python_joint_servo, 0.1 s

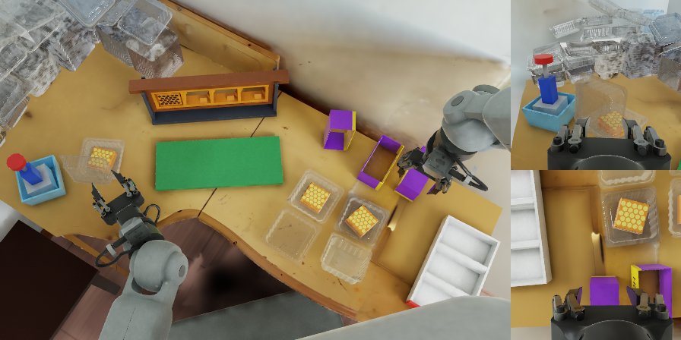R joints 65 40 -150 98 7 13 -30, 381 -424 89, 0 -1 -100, 75 66 0, 69. L joints 60 -72 -1 -92 -30 9 -53, 558 242 91, 86 38 -34, 40 -92 0, 50. Camera 115 8 1083, 36 -9 -93, -25 -97 0
right.servo_j([1.139, 0.703, -2.623, 1.713, 0.125, 0.235, -0.529])
right.gripper.move(0.069)
left.servo_j([1.043, -1.258, -0.023, -1.610, -0.528, 0.150, -0.921])
left.gripper.move(0.050)

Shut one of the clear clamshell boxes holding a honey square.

left.servo_j([0.970, -1.261, -0.008, -1.539, -0.536, 0.164, -0.854])
left.gripper.move(0.051)
